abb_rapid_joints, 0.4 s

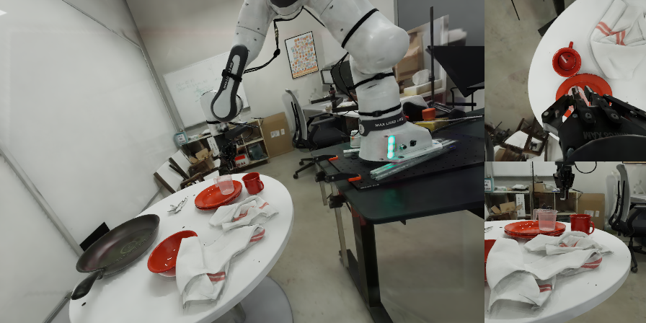R joints -13 25 1 -119 -4 144 17, 578 -124 159, 0 -3 -100, 44 90 -2, 21. Camera 354 685 428, 20 -93 -30, -95 -11 -30
MoveAbsJ [-12.6,24.7,0.6,-119.1,-3.5,144.5,16.9], vmax, fine, tool0;
g_MoveTo 20.9;

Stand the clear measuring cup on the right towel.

MoveAbsJ [-10.9,35.2,0.2,-103.1,-3.5,137.7,20.1], vmax, fine, tool0;
g_MoveTo 30.8;
